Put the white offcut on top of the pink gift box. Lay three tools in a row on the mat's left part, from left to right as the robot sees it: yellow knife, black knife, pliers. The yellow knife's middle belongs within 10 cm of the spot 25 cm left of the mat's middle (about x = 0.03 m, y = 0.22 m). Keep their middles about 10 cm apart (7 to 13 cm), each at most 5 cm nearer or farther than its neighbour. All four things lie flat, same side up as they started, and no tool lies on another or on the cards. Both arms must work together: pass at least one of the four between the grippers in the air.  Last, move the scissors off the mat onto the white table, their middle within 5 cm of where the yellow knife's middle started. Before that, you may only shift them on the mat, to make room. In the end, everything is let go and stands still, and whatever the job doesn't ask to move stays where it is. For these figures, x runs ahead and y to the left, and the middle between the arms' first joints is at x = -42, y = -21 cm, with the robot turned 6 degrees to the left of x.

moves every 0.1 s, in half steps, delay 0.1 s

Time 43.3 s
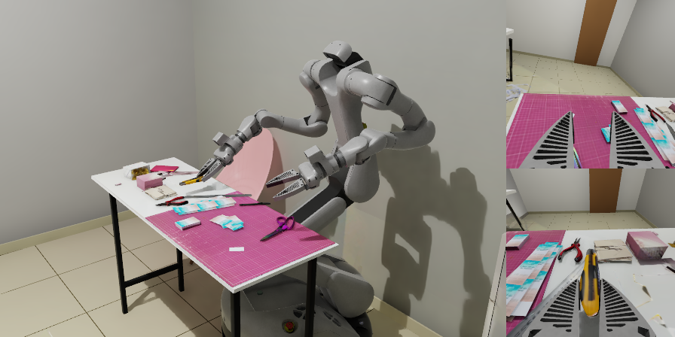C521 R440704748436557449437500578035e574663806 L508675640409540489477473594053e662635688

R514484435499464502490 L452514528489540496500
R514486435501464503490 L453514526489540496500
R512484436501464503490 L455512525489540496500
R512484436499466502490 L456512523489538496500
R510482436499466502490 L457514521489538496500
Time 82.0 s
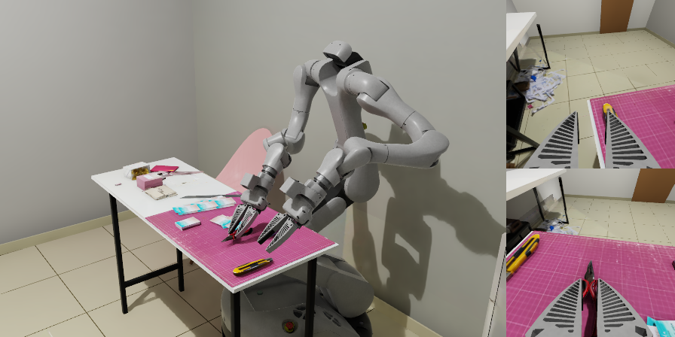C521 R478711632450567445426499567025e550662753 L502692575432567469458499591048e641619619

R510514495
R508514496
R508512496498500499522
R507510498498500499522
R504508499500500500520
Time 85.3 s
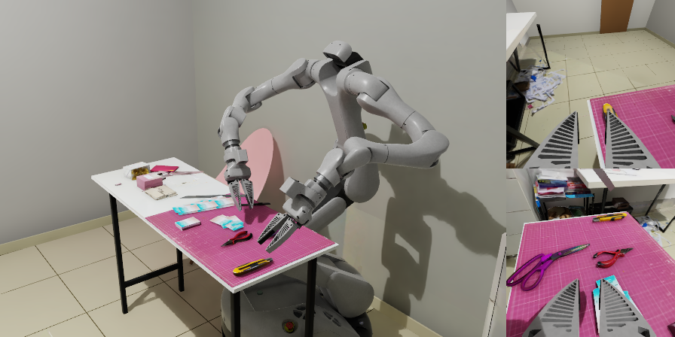C521 R490702668522573436408494461035e499634800 L502692575432567469458499591048e641619619

R492488542502462505500
R496492541502462505500
R496496541502462505500
R499496538502462505500
R499496538501462504500
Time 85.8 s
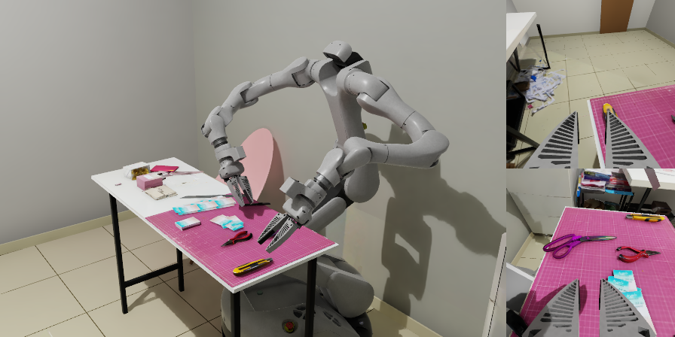C521 R492702682542577452430494429035e494628797 L502692575432567469458499591048e641619619

R501498539501462503500
R503500539503460503500
R504498537502460505500e478474460
R502498537501460504500e473464461
R496490535501460504500
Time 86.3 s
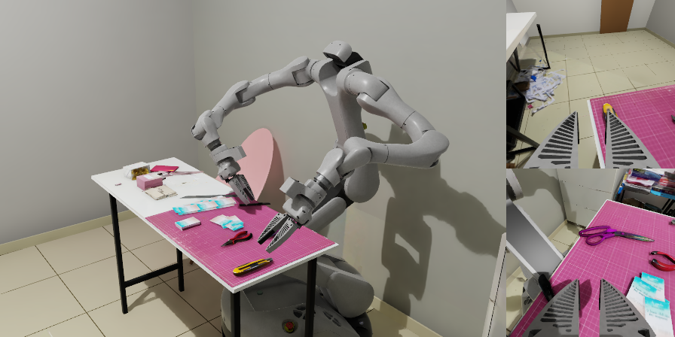C521 R495705695555579473460496408035e490624789 L502692575432567469458499591048e641619619

R495490532501460504500
R493488532501460504500
R489486526500464506500
R488484517499470508500
R495488513499476504500
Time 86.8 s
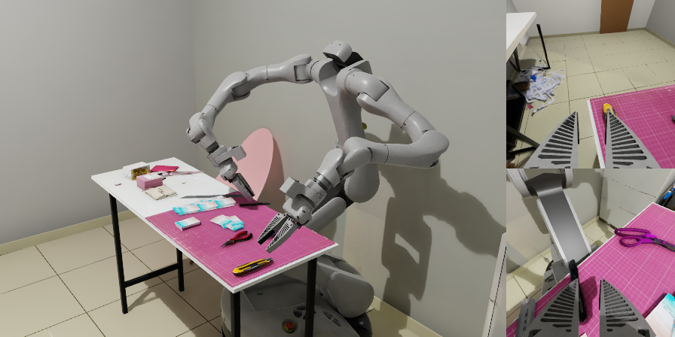C521 R496706706559580494491499400035e484613779 L502692575432567469458499591048e641619619

R497490503499486502500
R496492501499488504500
R498494506499488502500e495476479
R499494508500488500500e495476477
R494490498497488503500
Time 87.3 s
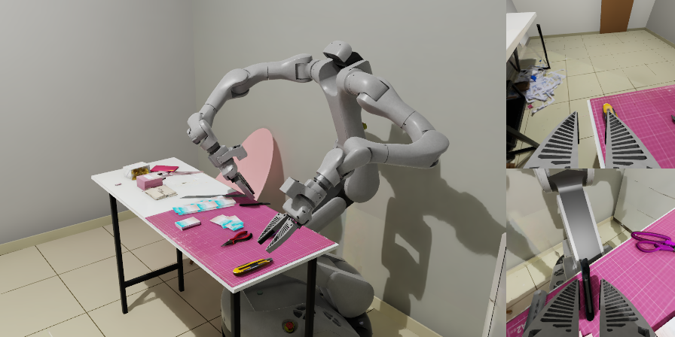C521 R496707711559581502504500400035e483609774 L502692575432567469458499591048e641619619

R496492499499488504500
R498496506499490502500
R499498508500490500500
R498498506e497482484
R496492492e497482490
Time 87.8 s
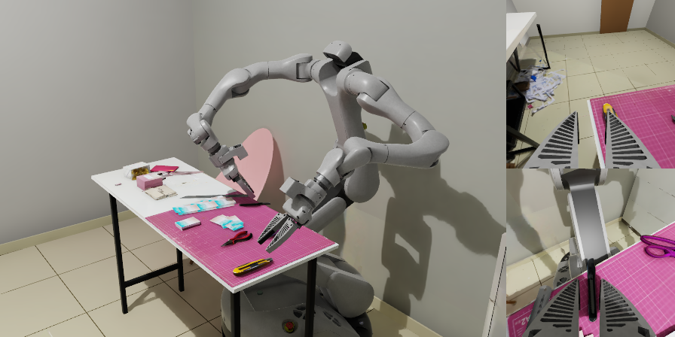C521 R497707714559581508512501401035e483607770 L502692575432567469458499591048e641619619

R494490487
R495492490
R497494490
R499494491
R498496493
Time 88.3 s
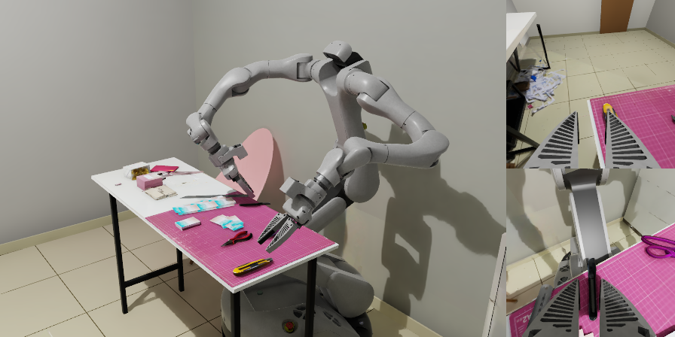C521 R496706713558581507513500401035e483606769 L502692575432567469458499591048e641619619

R499496496
hold
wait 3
R503506499
R503510499
R504514499
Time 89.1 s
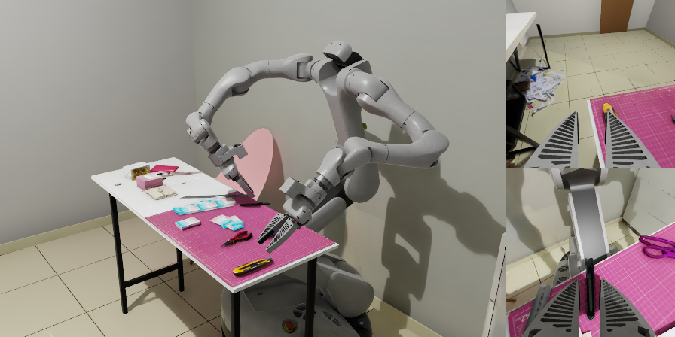C521 R496706711558581507512499401035e483605768 L502692575432567469458499591048e641619619

R508516503e498484487
R507512505e497478484
R498504495
R499508496
R503514503
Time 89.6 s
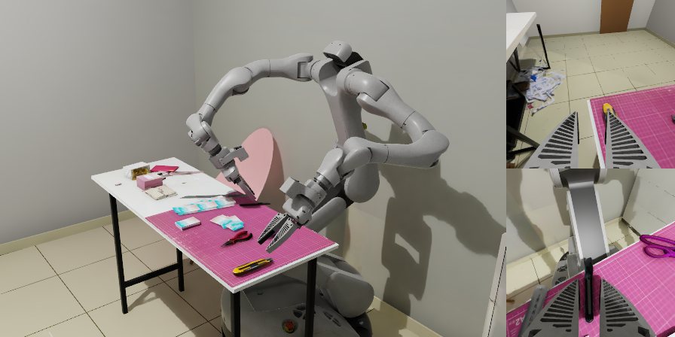C521 R497708711558581506512499401035e483604766 L502692575432567469458499591048e641619619

R504516506e501494490
R504518506e501494485
R501512496
R501512498
R501510504
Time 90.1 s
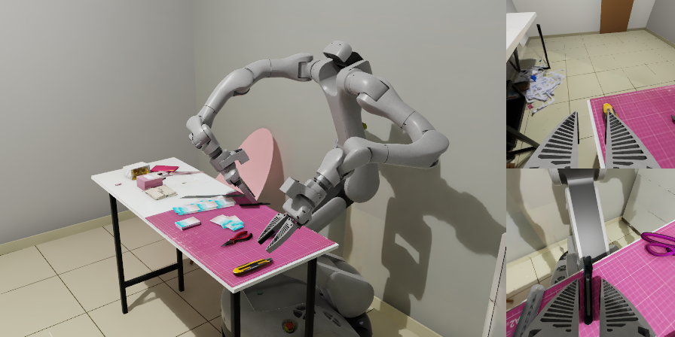C521 R497711711558581506512499401035e483604764 L502692575432567469458499591048e641619619

R504512506
R502516505e503502492
R502518507e503502491
R504512501
R506508502
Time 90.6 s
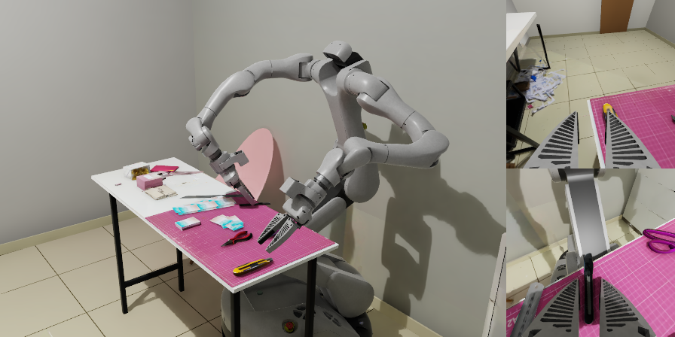C521 R497714711558581507512499401035e484604762 L502692575432567469458499591048e641619619

R505508504
R504508506
R504510506
R502510505
R502510505
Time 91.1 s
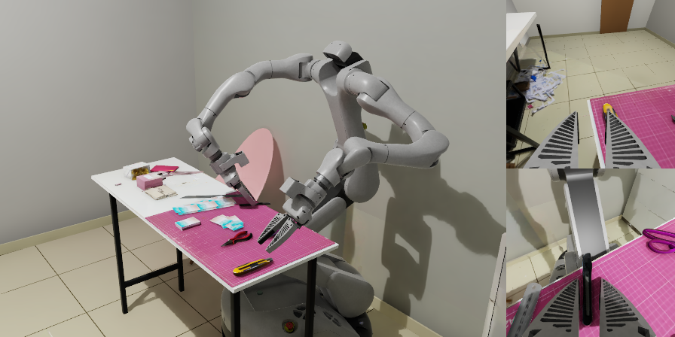C521 R497714711558581506512499401035e484605762 L502692575432567469458499591048e641619619

R504508506e499496496
R504508506e499494496
R501504503
R499504502
R499504502
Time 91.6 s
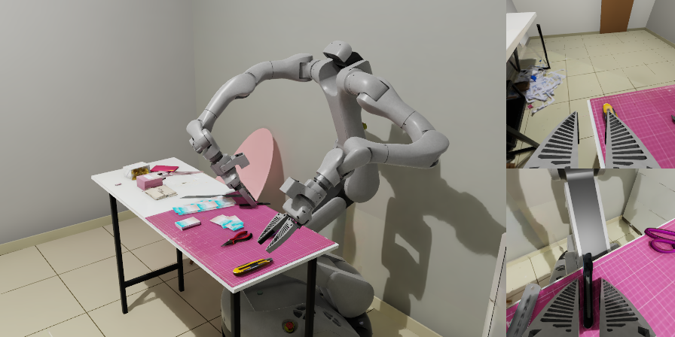C521 R498716711558581507512499401035e484605761 L502692575432567469458499591048e641619619

R499506504
R501506504
R504508506
R500500500
hold
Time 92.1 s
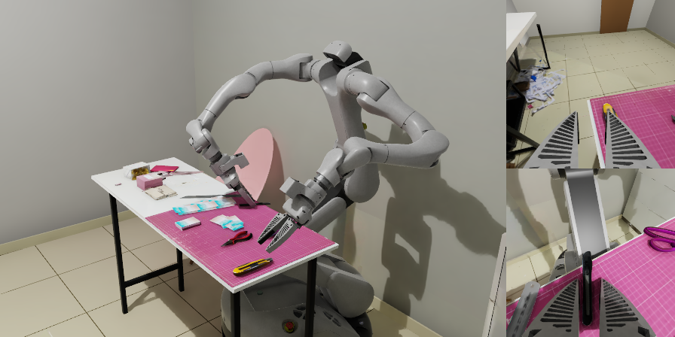C521 R497716711558581506512499401035e484606761 L502692575432567469458499591048e641619619

hold
R503504503
R503502503500500500464
R504500501500500500464
R499500504500500500484
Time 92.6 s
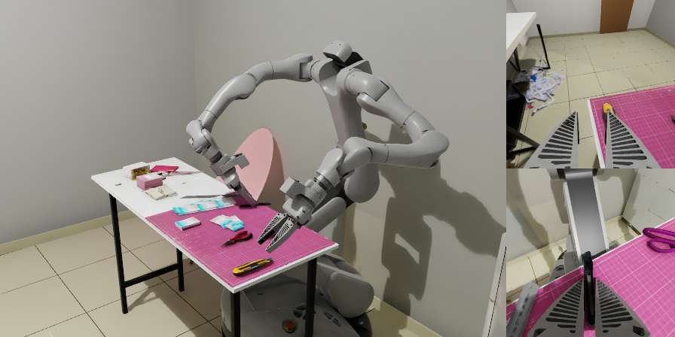C521 R498716710558581506512499401016e484606761 L502692575432567469458499591048e641619619

R494500504499500502485
R497486503499500502485
R499470502
R494450498
R494436500
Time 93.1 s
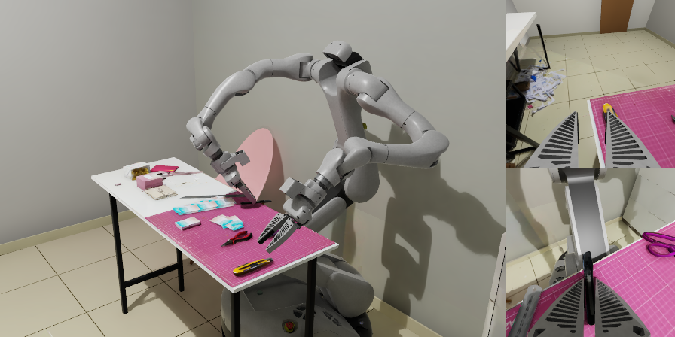C521 R498712711558581507513499401016e483601761 L502692575432567469458499591048e641619619

R492456497
R493484495e497490508
hold
hold
R503502503
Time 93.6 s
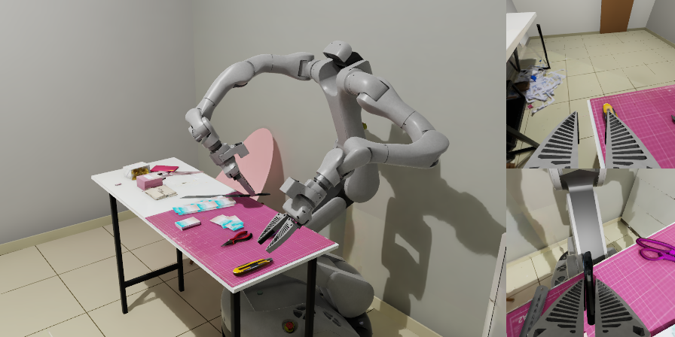C521 R497705710557582506512498401016e482594763 L502692575432567469458499591048e641619619

R504502501
hold
hold
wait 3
R499498474500516500490
R496496450500534500490
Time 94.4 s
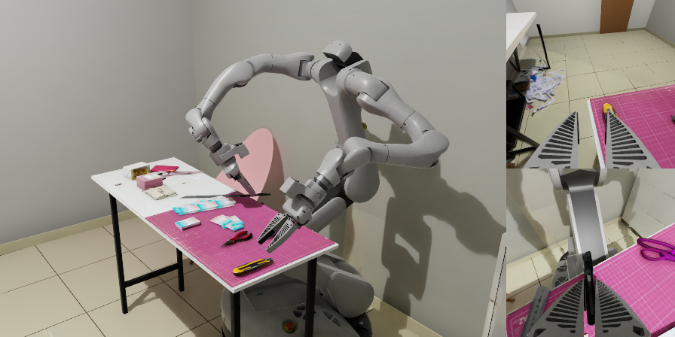C521 R498705709558581504509499400016e482593763 L502692575432567469458499591048e641619619

R492490440500540500490
R488490443502540501490
R488490443502540501490
R490490444502538501490
R490490444499538502490
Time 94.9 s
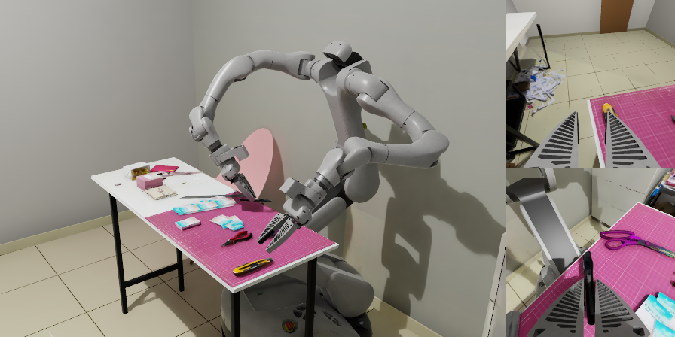C521 R497704693556581484473500404016e481587766 L502692575432567469458499591048e641619619

R490490444499540502490e498468518
R488488445502540501490e498472518
R488488443500540500490
R490490444500540500490
R493488442502540501490
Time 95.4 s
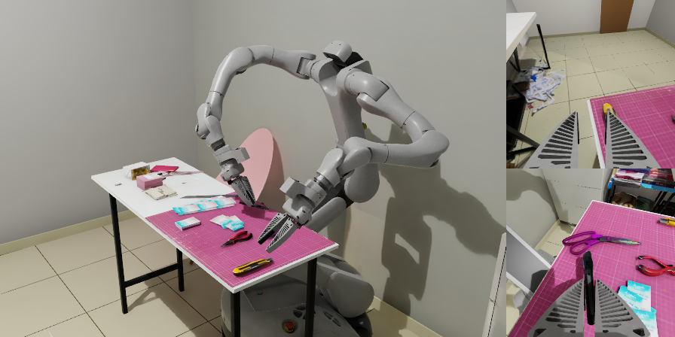C521 R496702678547581465440500420016e481580768 L502692575432567469458499591048e641619619

R491488442502538501490
R492488444502538501490
R494492445501538503490
R494494445501538503490e501496498
R494498445500536500490e499508497
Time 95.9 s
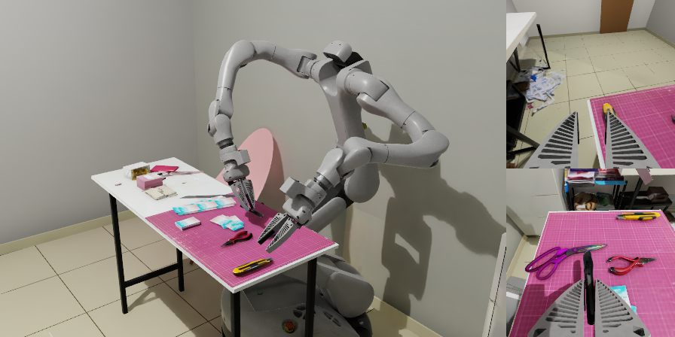C521 R494700661530581451416499446016e482575766 L502692575432567469458499591048e641619619

R492506451501540498490
R498510451503538499490
R504510446503536499490
R503514448503538499490
R505516449501538498490e504536472
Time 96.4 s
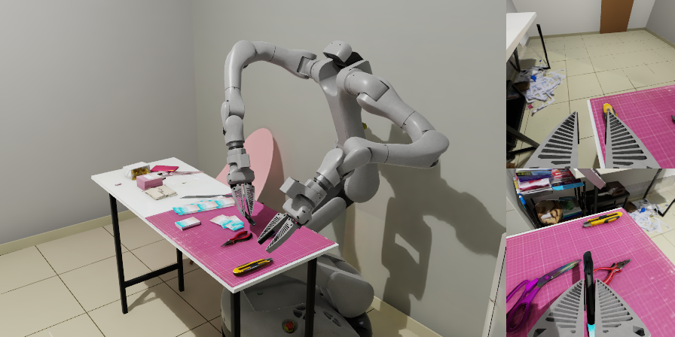C521 R491700646511581443402499480016e482578761 L502692575432567469458499591048e641619619

R505514449501536498490e504544470
R505518451503538499490
R502518448503538499490
R505516444501538498490
R505514444501538498490
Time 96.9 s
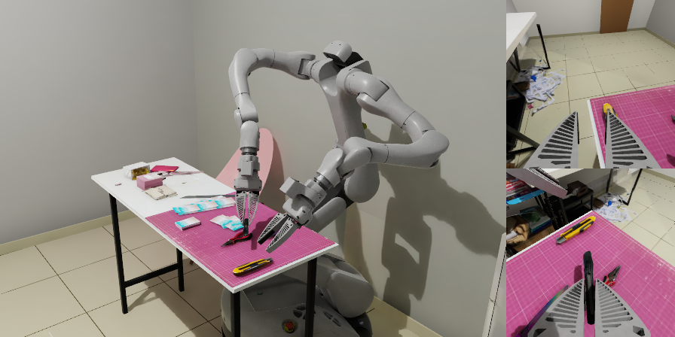C521 R490703631490581443401499515016e486588751 L502692575432567469458499591048e641619619

R505514443501538498490
R505512438500538500490e536568445
R505512438498538499490e543576443
R510530453501534496490
R510530459501526496490
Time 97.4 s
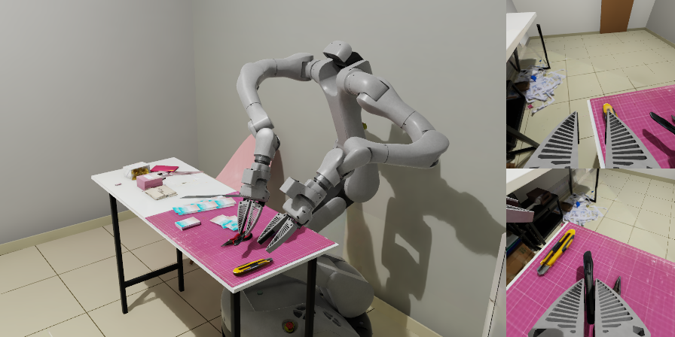C521 R488706618472582450412498548016e494601739 L502692575432567469458499591048e641619619

R509518467499518497490
R507520479498510499490e527544484
R505524485498506499490e522544493
R508530496501506498490
R506522496
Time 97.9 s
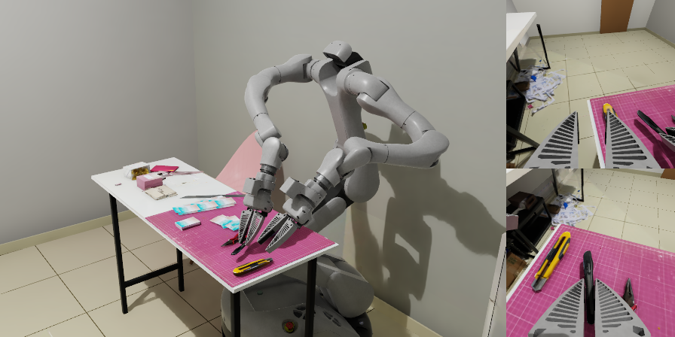C521 R488710613467582452417499556016e501611732 L502692575432567469458499591048e641619619

R505514493
R502514494498504499490
R504514495e513526498
R500514494
R502516501
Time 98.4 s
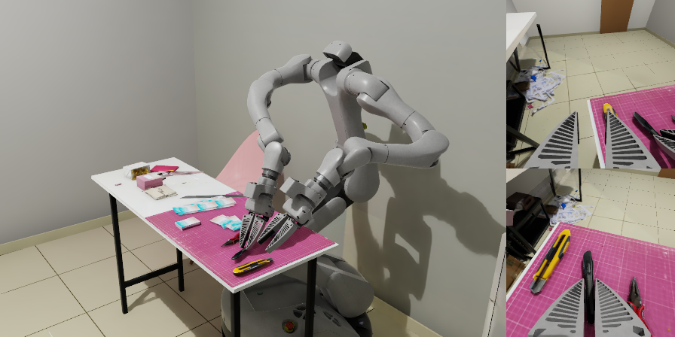C521 R489714611466581453419500558016e504615731 L502692575432567469458499591048e641619619

R502510501503502499521
R504506499500500500521
R506504500500500500518
hold
hold
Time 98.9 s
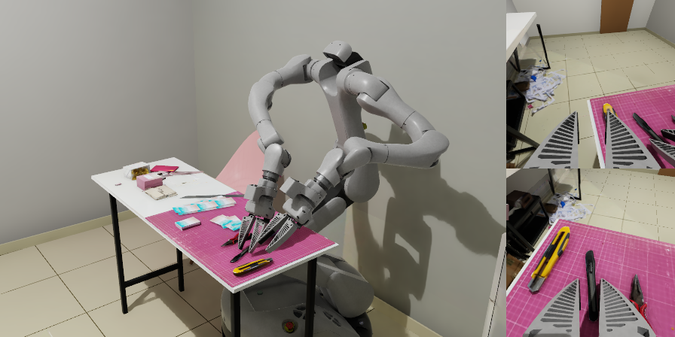C521 R489715611466582453419499558034e505616731 L502692575432567469458499591048e641619619

hold
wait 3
R498474499
R500448500
R510442519501498498500
R524454540505496498500
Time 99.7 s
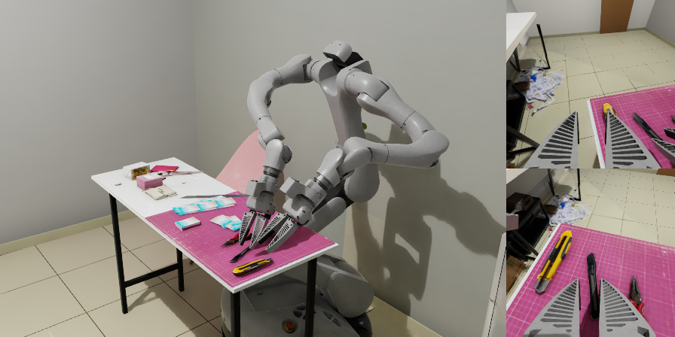C521 R492709613467582454419500558034e503613732 L502692575432567469458499591048e641619619

R531466551505496498523
R533474552504496499523e465480534
R523484542503498499513
R526488541503498497500
R533488550503496497500
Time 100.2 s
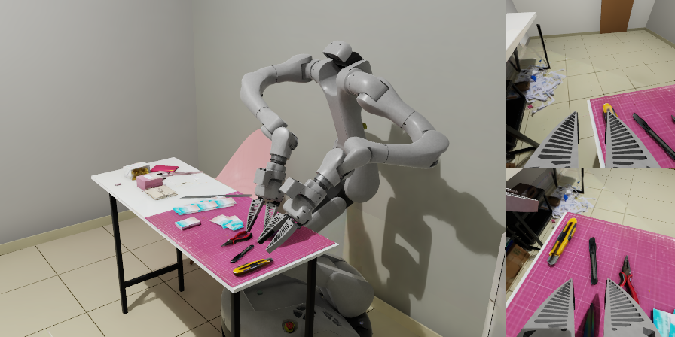C521 R501705626471585457417500556056e495608739 L502692575432567469458499591048e641619619

R530488542503496499500e478456514
R529492544503498497500e480448508
R532488543503496499500
R529492538
R529500544504496499500
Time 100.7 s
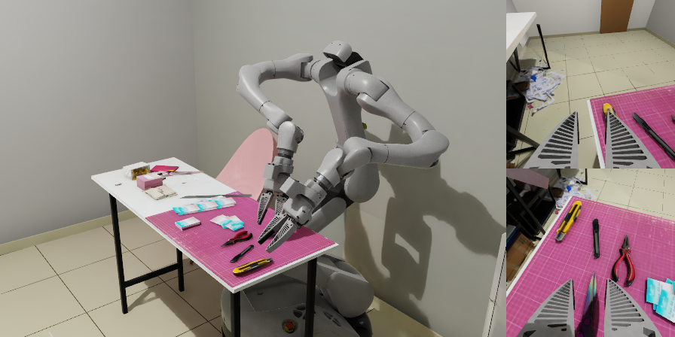C521 R511704638475588459415500553056e491601743 L502692575432567469458499591048e641619619

R530502547505496498500e490458503
R527504543505498498500e492448497
R510490514
R512494513500496500500
R516500521e500462494
